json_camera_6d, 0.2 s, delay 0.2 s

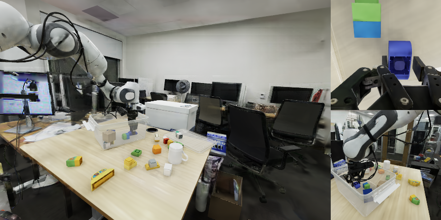R -232 154 932, -6 97 23, -55 -22 81, 43. Camera 403, 6 -97 -23
{"arm": {"position": [-0.232, 0.154, 0.932], "rotation": [-0.835, 0.082, -0.544, -0.547, -0.225, 0.806], "gripper": 0.043}}

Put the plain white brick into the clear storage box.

{"arm": {"position": [-0.224, 0.023, 0.894], "rotation": [-0.785, 0.094, -0.612, -0.616, -0.217, 0.757], "gripper": 0.043}}
